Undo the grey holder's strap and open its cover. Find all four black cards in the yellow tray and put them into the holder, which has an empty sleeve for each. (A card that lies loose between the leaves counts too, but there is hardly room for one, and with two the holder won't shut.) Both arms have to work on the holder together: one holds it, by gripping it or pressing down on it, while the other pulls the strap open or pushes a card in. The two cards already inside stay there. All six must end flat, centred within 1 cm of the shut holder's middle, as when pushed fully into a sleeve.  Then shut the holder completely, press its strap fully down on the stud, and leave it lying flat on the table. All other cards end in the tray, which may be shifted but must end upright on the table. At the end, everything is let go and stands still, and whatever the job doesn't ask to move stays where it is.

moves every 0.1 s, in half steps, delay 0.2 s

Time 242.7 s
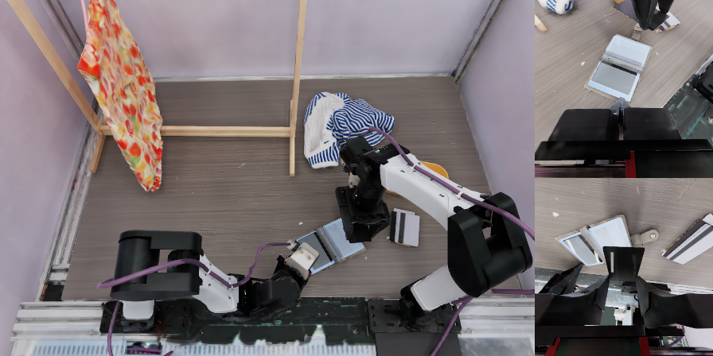C560 R550724337493600495599507513053 L522738323562542566574496433000

R421514488497492508500 L482526494497504514500
R423520484499500508500 L482526494497504514500
R427524483499506508500 L484526494497504514500
R424526480499506506500 L482526494497504514500
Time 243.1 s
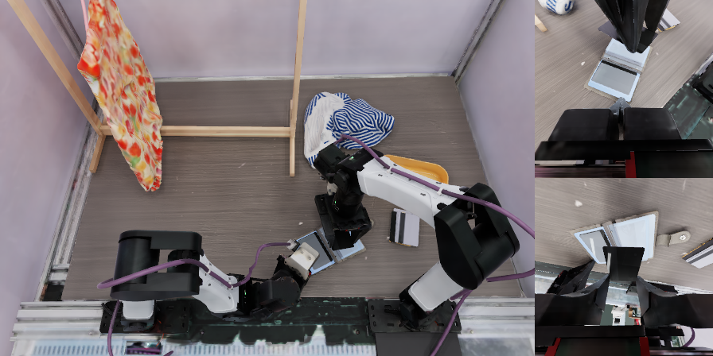C560 R540725334493600493598508520053 L522738323562542566574496433000

R428528481497504506500 L482526494497504514500
R447522491497506506500 L484526494497504514500
R462524500499508506500 L482526494497504514500
R471528505501506506500 L482526494497504514500
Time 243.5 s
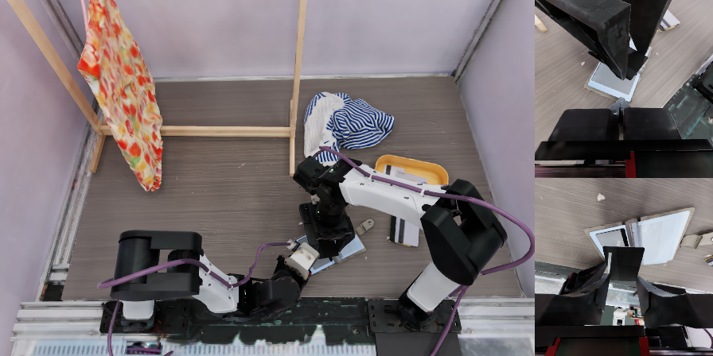C560 R531728330493599493598508520053 L522738323562542566574496433000

R478532504499504506500 L482526494497504514500
R482536500 L482526494497504514500
R490532497 L482526494497504514500
R501530494 L482526494497504514500
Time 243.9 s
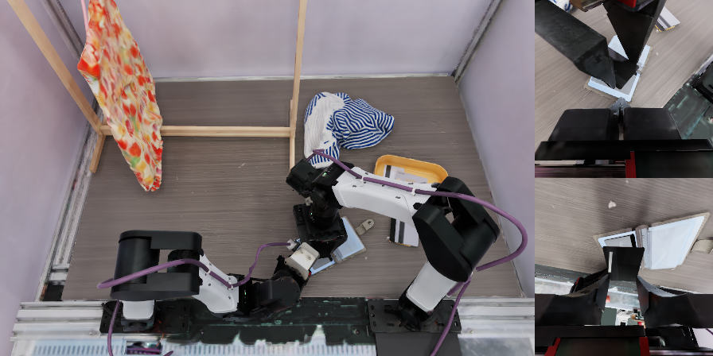C560 R527730330491599494598510518053 L522738323562542566574496433000

R511528495 L482526494497504514500
R519528494 L482526494497504514500
R522528496 L484526494497504514500
R519524496 L484526494497504514500
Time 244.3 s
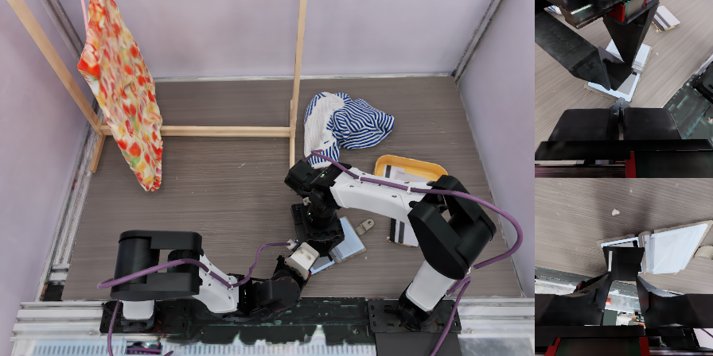C560 R526732331490599495598511518053 L522738323562542566574496433000

R517522496 L482526494497504514500
R511520495 L482526494497504514500
R511520493 L482526494497504514500
R511518493 L482526494497504514500
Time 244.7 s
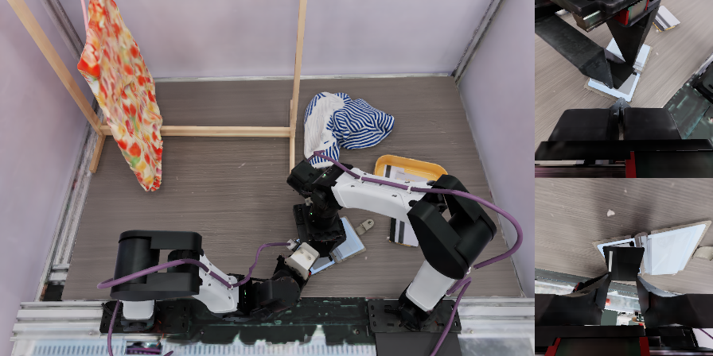C560 R527733331490599495598510517053 L522738323562542566574496433000

R511518493 L484526494497504514500
R511516493 L482526494497502514500
R507512495 L482526494497504514500
R502506498 L482526494497504514500
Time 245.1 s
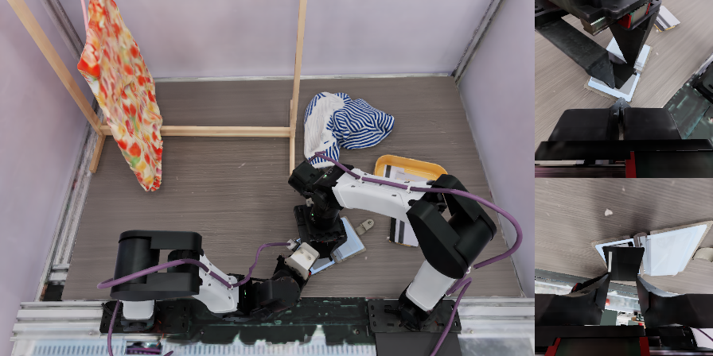C560 R528735331490599493598511517053 L522738323562542566574496433000

L482526494497504514500
L482526494497504514500
L482526494497504514500
L482526494497504514500
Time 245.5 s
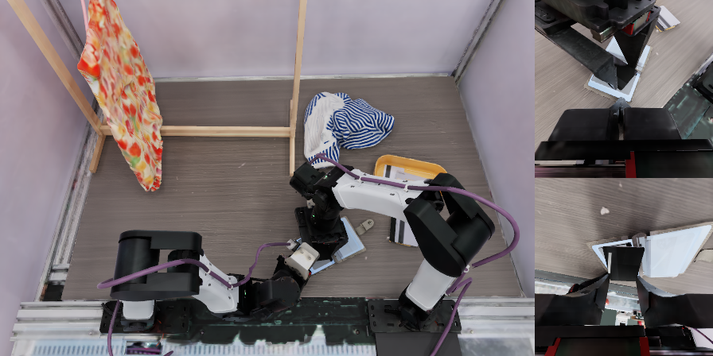C560 R528735331490599493598511518053 L522738323562542566574496433000

R504502500 L482526494497504514500
R508504503502502498500 L482526494497504514500
R510508503 L482526494497504514500
R512508503502504500500 L482526494497504514500
R508506505 L482526494497504514500
R506502505 L482526494497504514500
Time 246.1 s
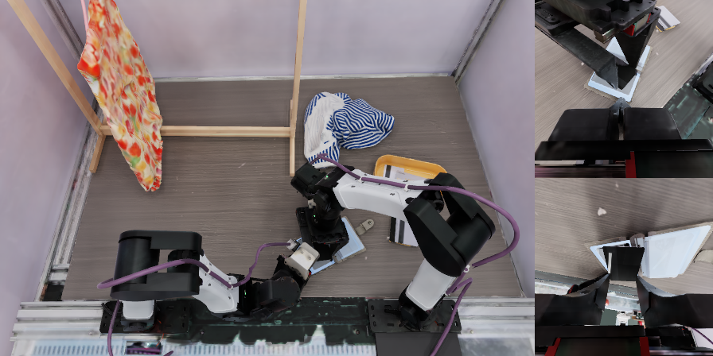C560 R529736331490599492598511517053 L522738323562542566574496433000

R500498504 L482526494497504514500
R500498502 L484526494497504514500
R500496502 L482526494497504514500
R500496502 L482526494497504514500
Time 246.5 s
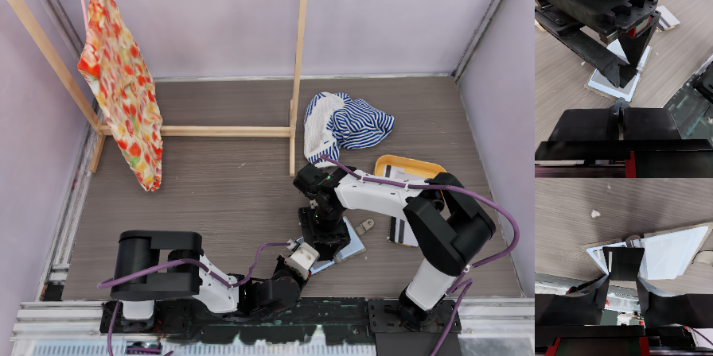C560 R530737331490599493598511516053 L522738323562542566574496433000

R500496502 L482526494497504514500
R500496502 L482526494497504514500
R500496502 L482526494497504514500
L482526494497504514500
L482526494497504514500
L482526494497504514500
L482526494497504514500
L482526494497504514500
L482526494497504514500
L482526494497504514500
L482526494497504514500
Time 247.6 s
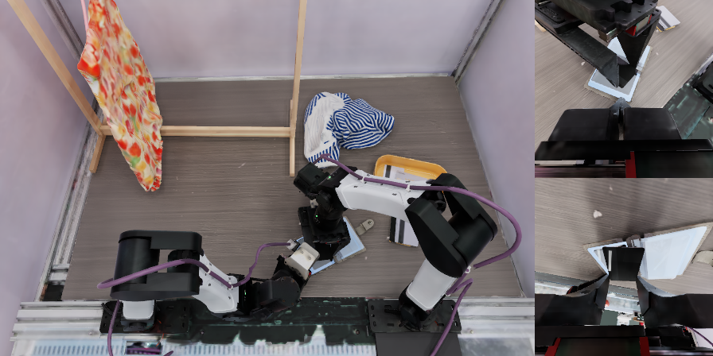C560 R530736331489599493598512516053 L522738323562542566574496433000

R502506500 L482526494497504514500
R502512502 L482526494497504514500
R502512502 L482526494497504514500
R502508502 L482526494497504514500
R506506505 L482526494497504514500
R512506505 L484526494497504514500
R515506508 L482526494497504514500
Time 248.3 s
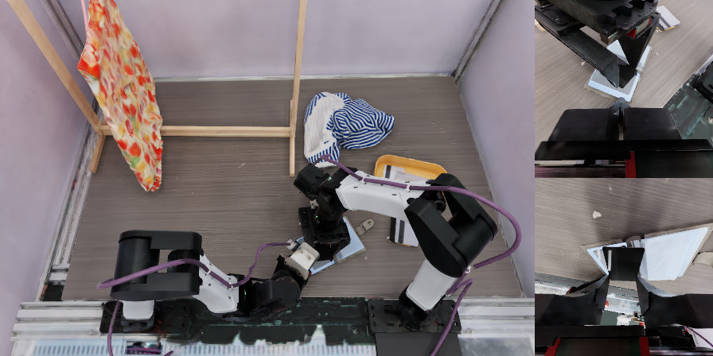C560 R530737331489599494598512516053 L522738323562542566574496433000

R519504510 L482526494497504514500
R519504510 L482526494497504514500
R514502505 L482526494497504514500
R508502503 L483526492497504514500
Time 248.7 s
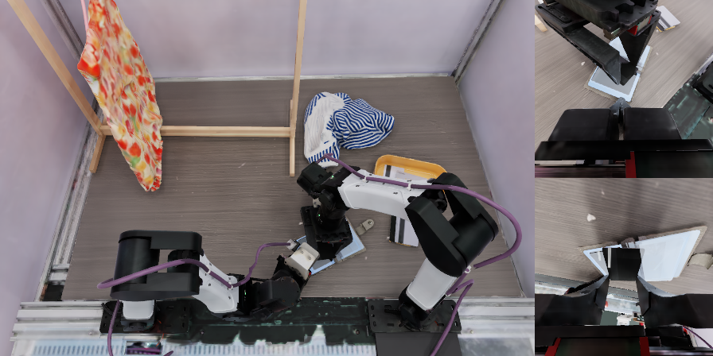C560 R532738332489599493598512516053 L522738323562542566574496433000

R504502500 L482526494497504514500
R504500500 L482526494497504514500
R504500500 L482526494497504514500
R504500500 L482526494497504514500
L484526494497504514500
L482526494497504514500
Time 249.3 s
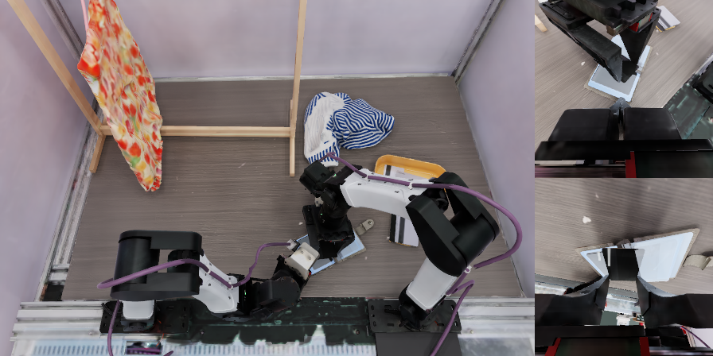C560 R533738333489599493598512516053 L522738323562542566574496433000

L484526494497504514500
L482526494497504514500
L482526494497504514500
L482526494497504514500
L482526494497504514500
R506502501500500498514 L482526494497504514500
R508502501500500498506 L484526494497504514500
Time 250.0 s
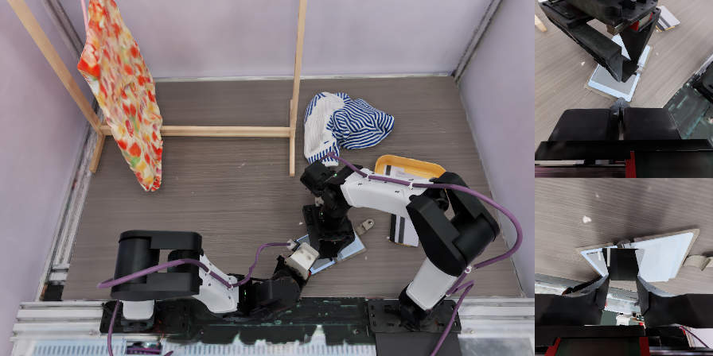C560 R533738333489599493598512516053 L522738323562542566574496433000

R506498499506496484507 L482526494497504514500
R510498499511490467500 L482526494497504514500
R504494498517484453506 L482526494497504514500
R502490504522482446505 L482526494497504514500
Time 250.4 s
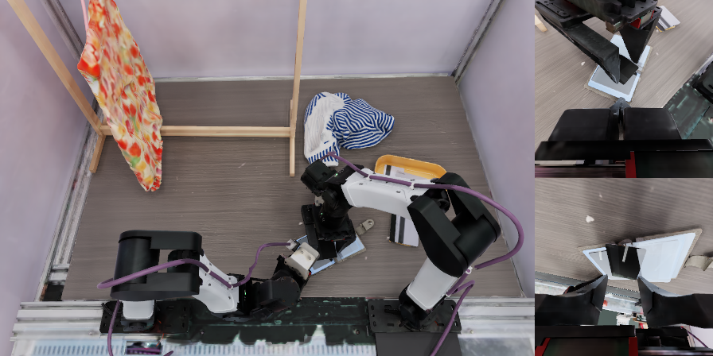C560 R532737333488599493598513517061 L522737323562542566574496433000

R493492507518476458500 L484526494497504514500
R491496505513470469500 L482526494497504514500
R494504503508468479500 L482526494497504514500
R491510505505468486500 L482526494497504514500
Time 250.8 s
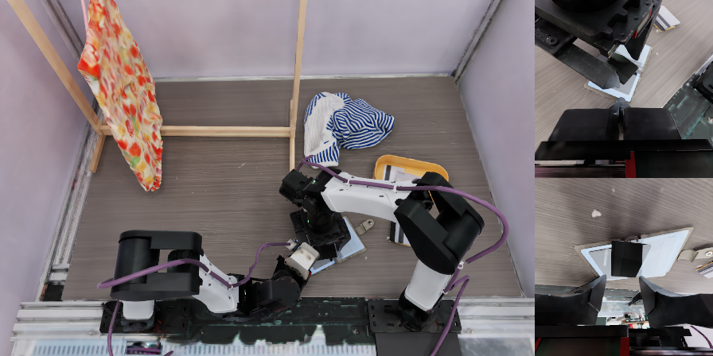C560 R532737332508600502595492529066 L522737323562542566574496433000

R489508507505478490500 L482526494497504514500
R489504509505486494500 L482526494497504514500
R487502509504492496500 L482526494497504514500
R485502509504494498500 L482526494497504514500
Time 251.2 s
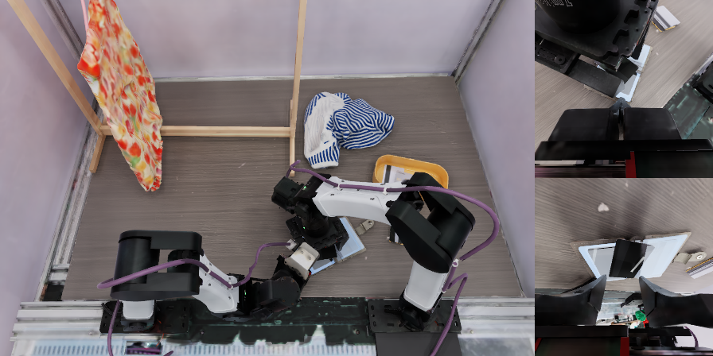C560 R533738332514599505590485540066 L522738323562542566574496433000

R495502510504494498500 L482526494497504514500
R507502513504496498500 L482526494497504514500
R519502514 L482526494497504514500
R529502515 L482526494497504514500
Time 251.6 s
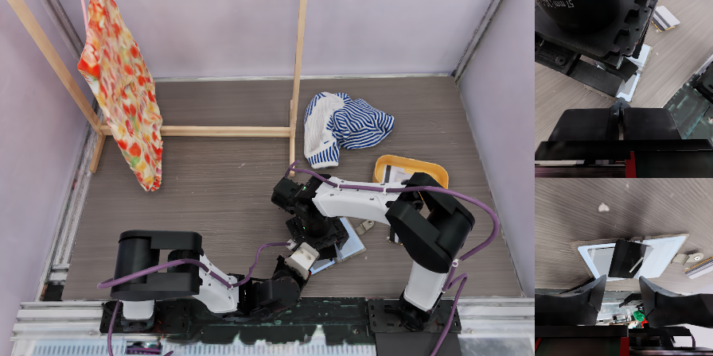C560 R533737332514599505590485542066 L522738323562542566574496433000

R536502520 L482526494497504514500
R540500524 L482526494497504514500
R537500532 L482526494497504514500
R533500535 L484526494497504514500
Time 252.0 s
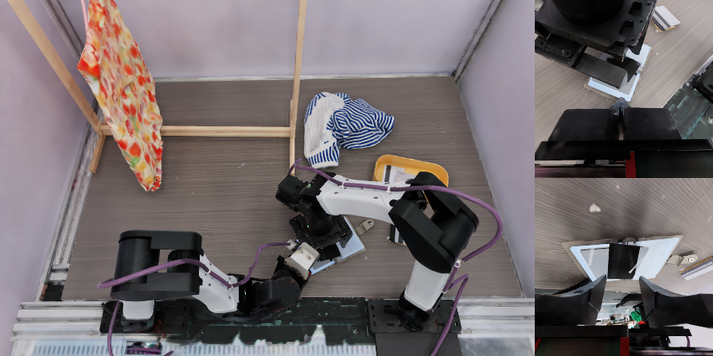C560 R536737334514599505589485542066 L522738323562542566574496433000

R523502528 L482526494497504514500
R519502528 L482526494497504514500
R517502526 L482526494497504514500
R515502528 L482526494497504514500
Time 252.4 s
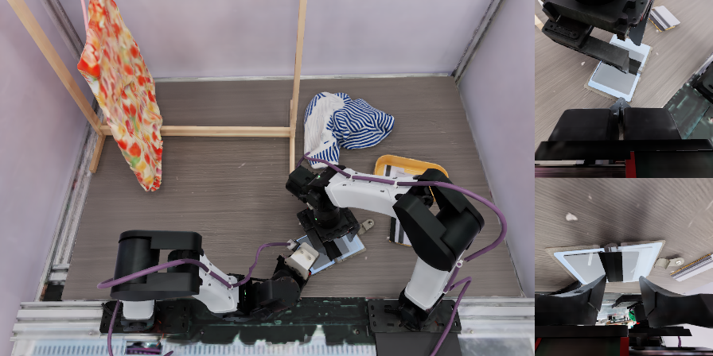C560 R540737337514599504589485542066 L522738323562542566574496433000

R516502526 L482526494497504514500
R512502523 L482526494497504514500
R510500523 L482526494497504514500
R512500523 L483526492497504514500
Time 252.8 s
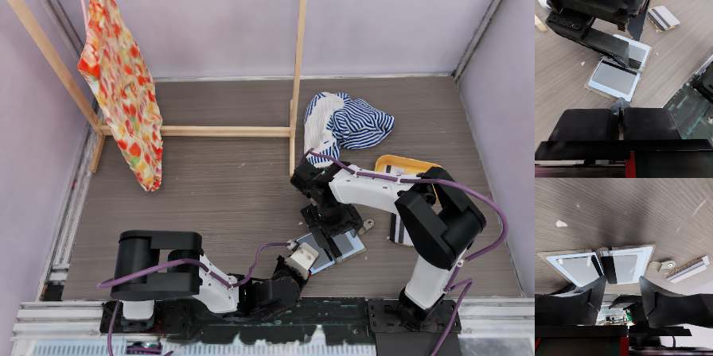C560 R542737340515599505589485543066 L522738323562542566574496433000

R508500521 L482526494497504514500
R504500517 L482526494497504514500
R501500514 L482526494497504514500
R499500514 L482526494497504514500
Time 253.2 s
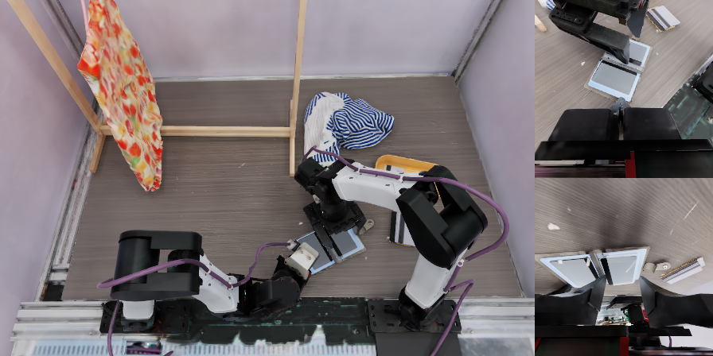C560 R544737341515599505589485543066 L522737323562542566574496433000

R499500514 L482526494497504514500
R499500514 L482526494497504514500
R499500512 L482526494497504514500
R499500512 L482526494497504514500
R497500512 L482526494497504514500
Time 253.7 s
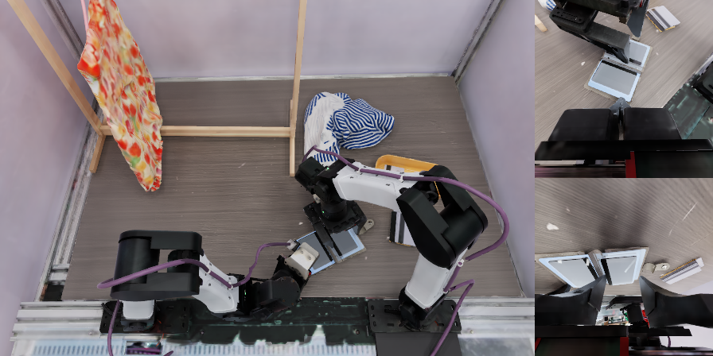C560 R544737341515599505589485543066 L522737323562542566574496433000

R497500512 L482526494497504514500
R497500510 L482526494497504514500
R497498508 L482526494497504514500
R499498506 L482526494497504514500
R499498506 L482526494497504514500
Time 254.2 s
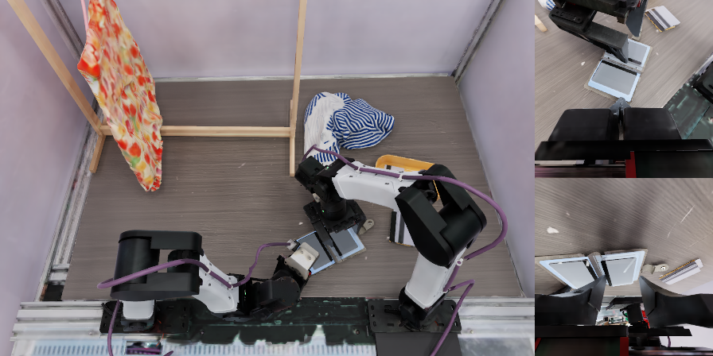C560 R544738342515599505589485543066 L522737323562542566574496433000

R500498504 L482526494497504514500
R500498504 L485526492497504514500
R500498504 L483526492497504514500
L482526494497504514500
L482526494497504514500
R488492497 L482526494497504514500
R479486492 L483526492497504514500
R477474490498500504480 L483526492497504514500
R478466482493500507480 L482526494497504514500
R497474472482498520482 L483526492497504514500
R514482465473498533500 L482526494497504514500
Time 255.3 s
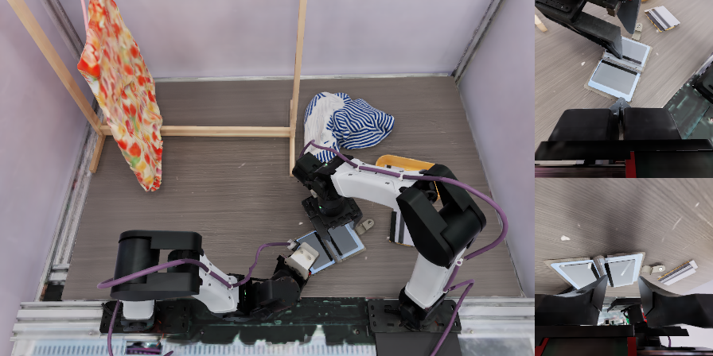C560 R542735346513599509589484542054 L522737323562542566574496433000

R524488460465498547495 L482526494497504514500
R529496453461496552500 L483526492497504514500
R520504444458490558500 L483526492497504514500
R508506442458486562500 L483526492497504514500
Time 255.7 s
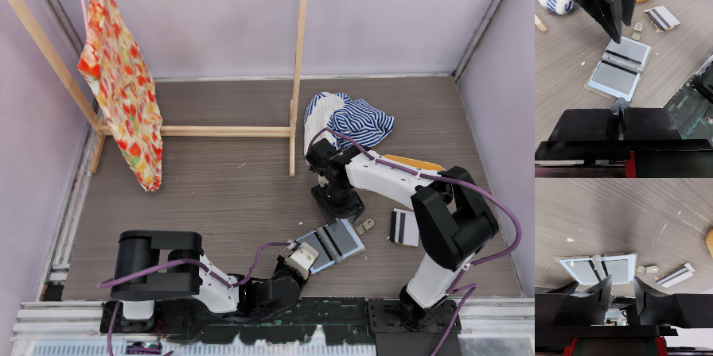C560 R545732349502600506592496539042 L522737323562542566574496433000

R501502446461484566495 L482526494497504514500
R497500449463484567495 L482526494497504514500
R487500444468484555500 L482526494497504514500
R476502439470486539500 L483526492497504514500
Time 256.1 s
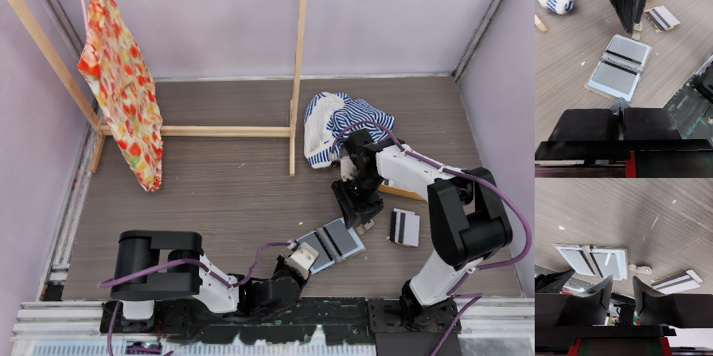C560 R552732349480598495591520537039 L522737323562542566574496433000

R468502436473486529500 L483526492497504514500
R466500436476490524500 L482526494497504514500
R470500439476492520500 L482526494497504514500
R472506439476494518500 L482526494497504514500
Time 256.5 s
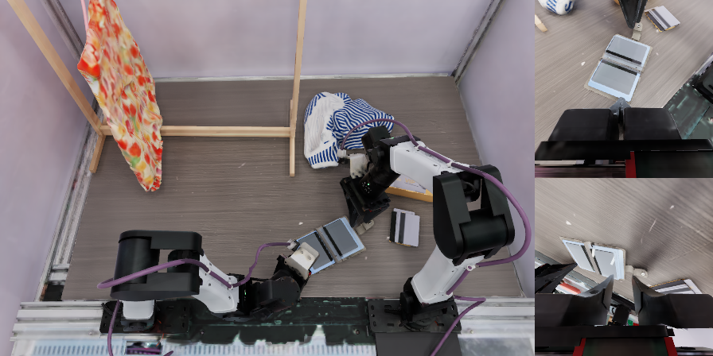C560 R553732350468594492585533540037 L522737323562542566574496433000

R475512445478496516500 L483526492497504514500
R478516460483498512500 L482526494497504514500
R479512474489498511500 L483526492497504514500
R476512479491498511500 L482526494497504514500
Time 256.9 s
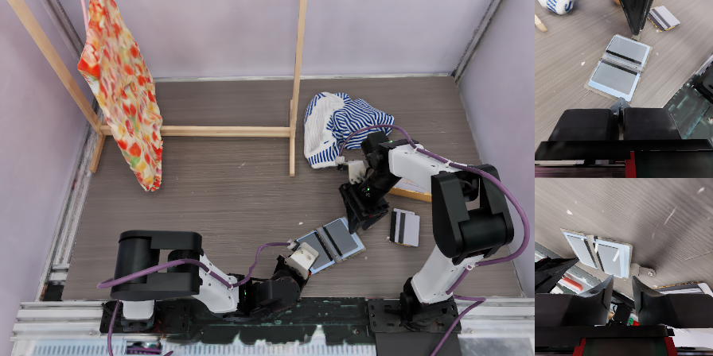C560 R552734345465593486584538539037 L522737323562542566574496433000

R472512479493498511500 L482526494499504514500
R472510481495500512500 L482526494497504514500
R476506483495500512500 L483526492497504514500
R477502488495502512500 L483526492497504514500
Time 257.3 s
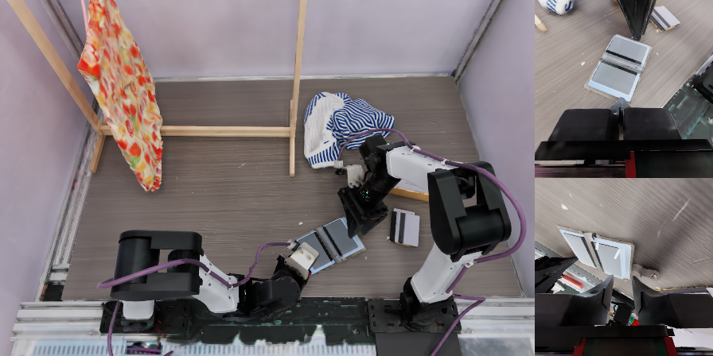C560 R552736343466592482583539539037 L522737323562542566574496433000

R479500490497502512500 L482526494497504514500
R479500490495502512500 L482526494497504514500
R479500490495502510500 L483526492497504514500
R481498490495502510500 L483526492497504514500
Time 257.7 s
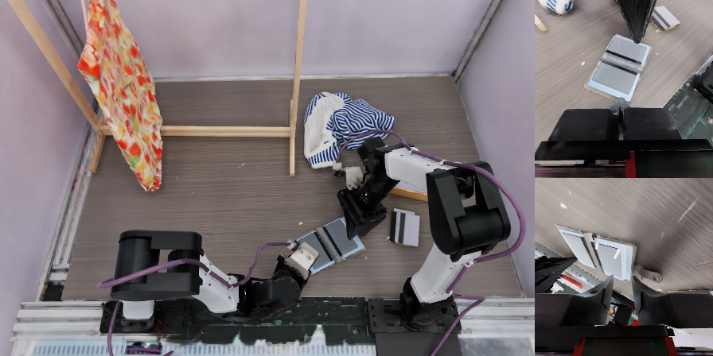C560 R551736343465592482583539540037 L522737323562542566574496433000

R487498493497502506500 L483526492497504514500
R492500495 L482526494497504514500
L483526492497504514500
L483526492497504514500
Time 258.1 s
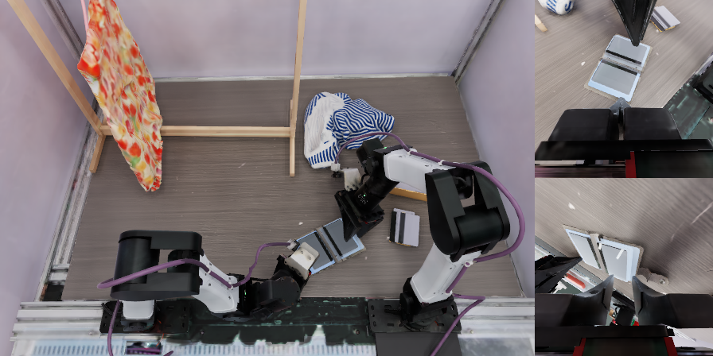C560 R549736341461590481582543538037 L522737323562542566574496433000

L482526494497504514500
L482526494497504514500
L483526492497504514500
R498498498 L483526492497504514500
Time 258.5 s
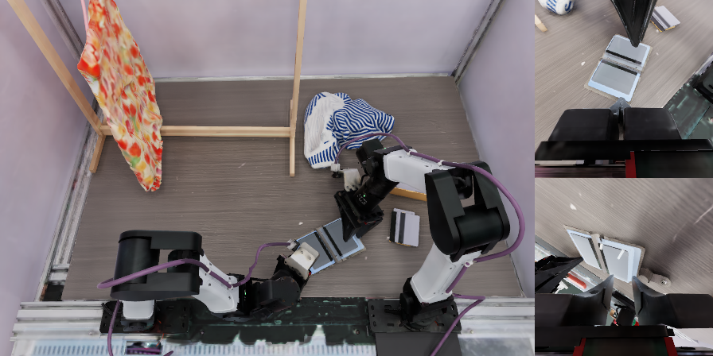C560 R548736341461590481582544538037 L522737323562542566574496433000

R494500495500498500500 L482526494497504514500
R490500495 L482526494497504514500
R489500493500496500500 L483526492497504514500
R488498495 L483526492497504514500
R487498493 L483526492497504514500
R489498493 L482526494497504514500
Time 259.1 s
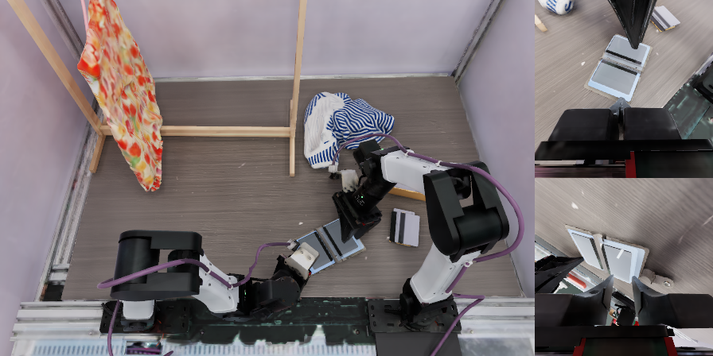C560 R548736341461590480581543539037 L522738323562542566574496433000

R488498495 L482526494497504514500
R487494493 L483526492497504514500
R487488493 L483526492497504514500
R485482492 L482526494497504514500
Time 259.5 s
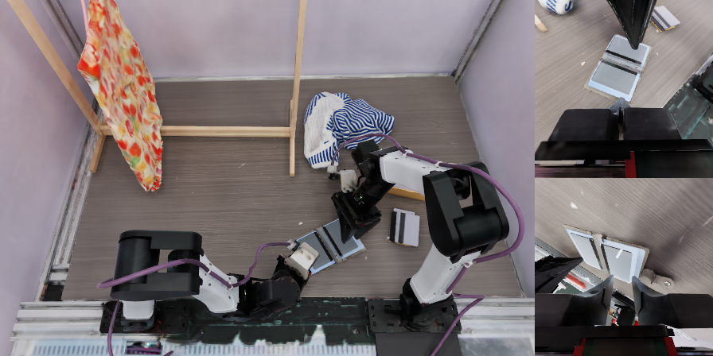C560 R547737341463591481582542539037 L522738323562542566574496433000

R483474492 L483526492497504514500
R484476494 L483526492497504514500
R488476499 L482526494497504514500
R490478499 L483526492497504514500
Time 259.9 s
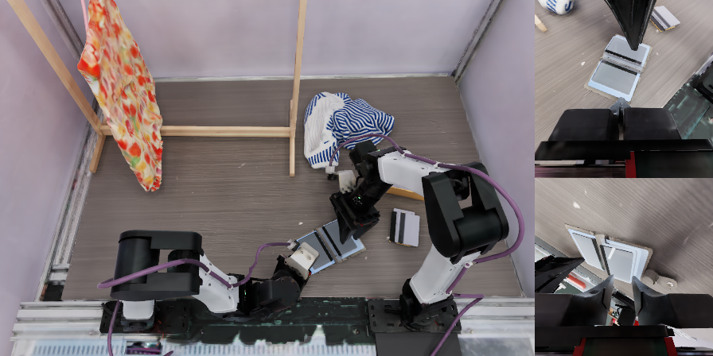C560 R546736340463591480581542540037 L522738323562542566574496433000

R490478499 L482526494497504514500
R490478499 L483526492497504514500
R490478499 L483526492497504514500
R490480499 L483526492497504514500
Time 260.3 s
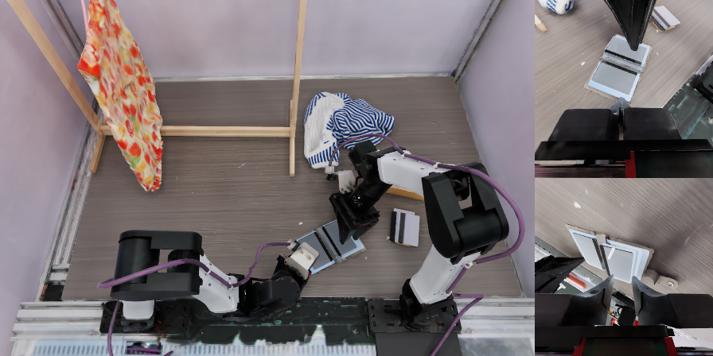C560 R546736340463591480582542540037 L522738323562542566574496433000

R492484499 L483526492497504514500
R492490499 L482526494497504514500
R494496501 L483526492497504514500
R494498501 L485526492497504514500
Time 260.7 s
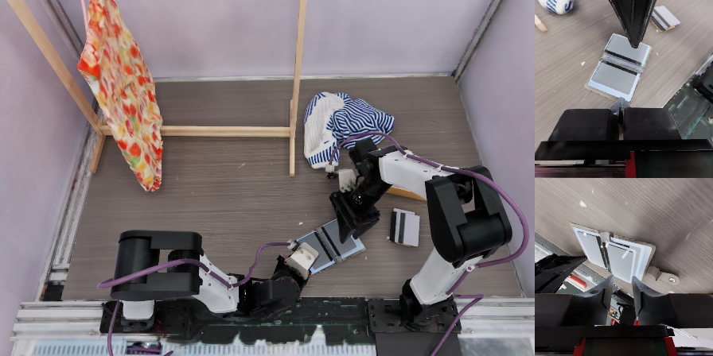C560 R546734340463591481582542540037 L522738323562542566574496433000

R494498501 L483526492497504514500
R494500501 L482526494497504514500
R496500502 L482526494497504514500
R496500502 L482526494497504514500
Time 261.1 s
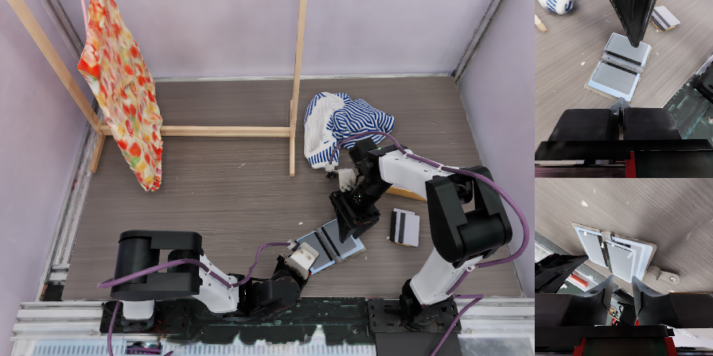C560 R546733340462591481581542540037 L522738323562542566574496433000

R496500502 L483526492497504514500
R496500502 L483526492497504514500
R496500502 L482526494497504514500
R496500502 L483526492497504514500
R496500502 L485526492497504514500
R490488497 L483526492497504514500
R485474492 L483526492497504514500
R473464487 L482526494497504514500
R464460482 L483526492497504514500
R450470477 L483526492497504514500
R442486476 L482526494497504514500
R436504479 L482526494497504514500
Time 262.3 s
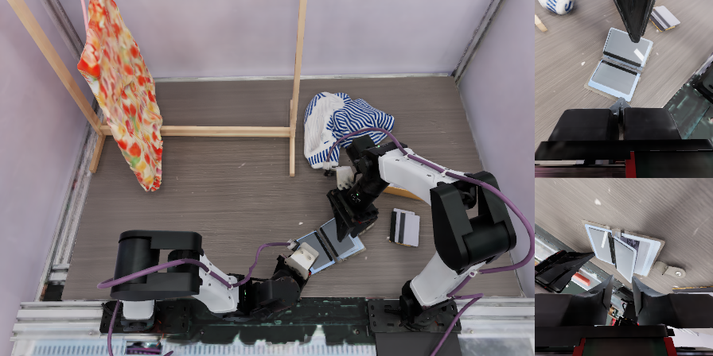C560 R543728339462591481581542541037 L522738323562542566574496433000

R431520485 L482526494497504514500
R434536493 L482526494497504514500
R457548510505504488500 L483526492497504514500
R478544520508508485500 L483526492497504514500
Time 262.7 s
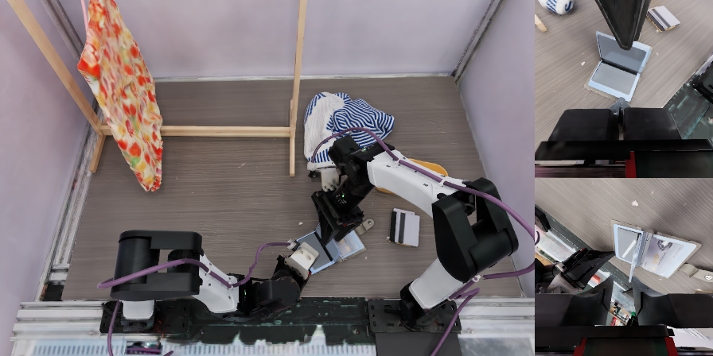C560 R531723333457587477577549540037 L522737323562542566574496433000

R497534528512508485500 L482526494497504514500
R501530530514508485500 L482526494497504514500
R503530530514506483500 L483526492497504514500
R501530528514504483500 L483526492497504514500
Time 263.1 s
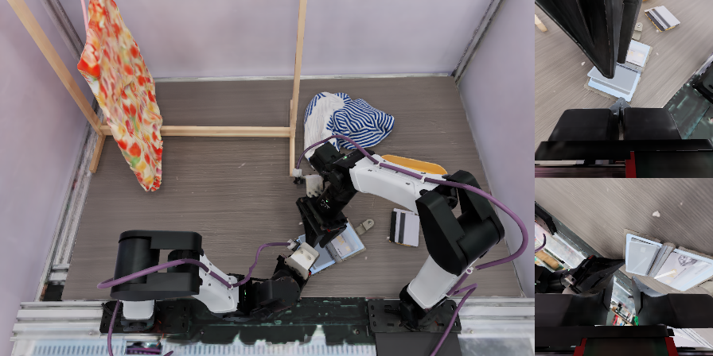C560 R524726332456586474577551538037 L522737323562542566574496433000

R501530530514504483500 L483526492497504514500
R503530534516504485500 L482526494497504514500
R502528536518504486500 L482526494497504514500
R505528535518502486500 L485526492497504514500
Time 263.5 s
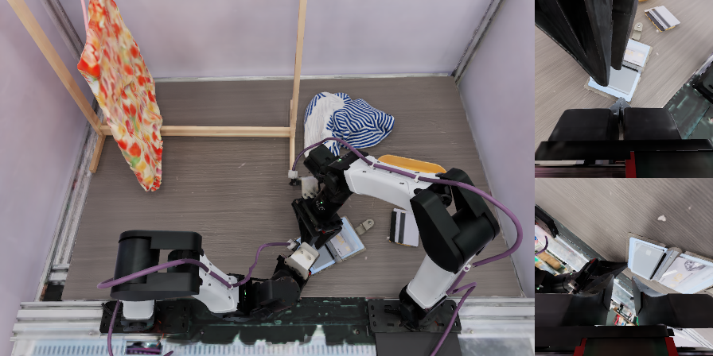C560 R521727331456586474578551537037 L522737323562542566574496433000

R509526533516502485500 L483526492497504514500
R515524534516502483500 L483526492497504514500
R519524534516504483500 L483526492497504514500
R519524534516504483500 L482526494497504514500
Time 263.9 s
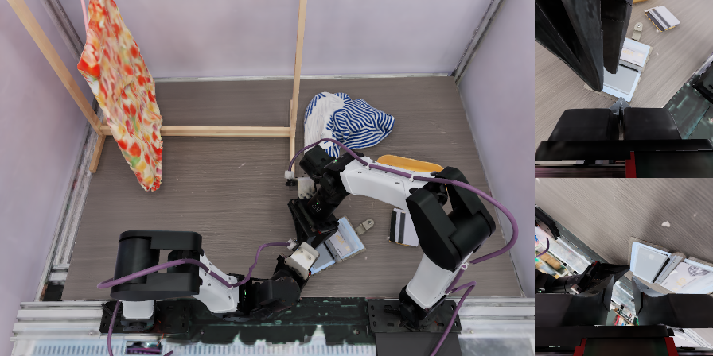C560 R519728331456586474578551537037 L522737323562542566574496433000

R521524532516502483500 L483526492497504514500
R521522532516502485500 L483526492497504514500
R521520528516502485500 L482526494497504514500
R520516524513502487500 L482526494497504514500
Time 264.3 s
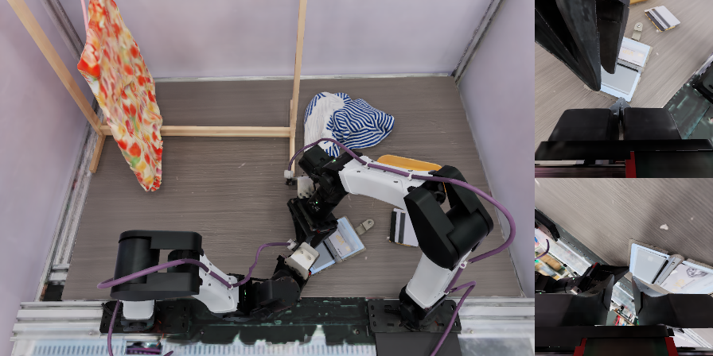C560 R519729332457587475579550537037 L522738323562542566574496433000

R516512518511500489500 L483526492497504514500
R513508511507500493500 L483526492497504514500
R509504507505500494500 L482526494497504514500
R506502503 L485526492497504514500
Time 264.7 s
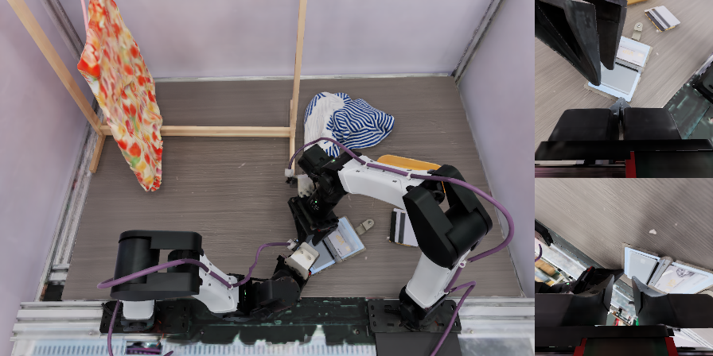C560 R521730334461589479581545539037 L522738323562542566574496433000

L483526492497504514500
L483526492497504514500
L482526494497504514500
L482526494497504514500
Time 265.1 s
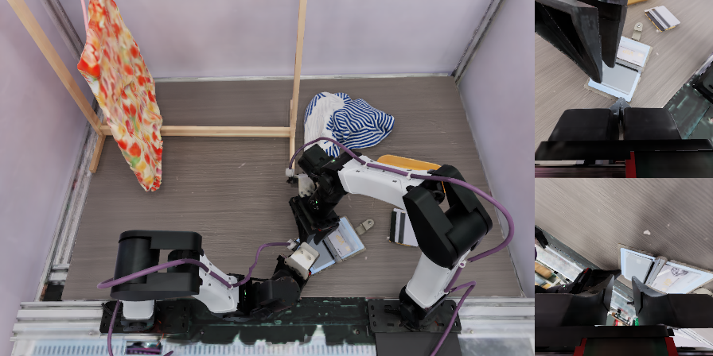C560 R521731335463591481582542540037 L522738323562542566574496433000

R530498503498510496505 L483526492497504514500
R559498508501520490505 L485526492497504514500
R577498510501524486500 L483526492497504514500
R594498501500526482505 L485526492497504514500
R599500492498526480505 L482526494497504514500
